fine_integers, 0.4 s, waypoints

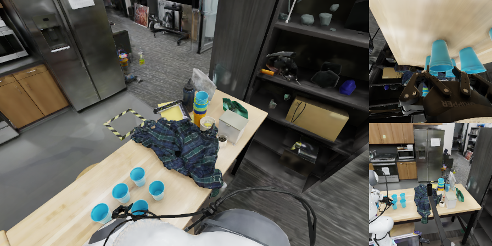R 435 -44 97, 21 -68 -70, 96 28 1, 73. Camera 142 37 904, 40 -56 -73, -80 -59 1
43472,-4400,9668,14621,19503,-5999,7344

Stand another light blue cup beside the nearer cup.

43086,-4481,9675,14521,19594,-6042,8840
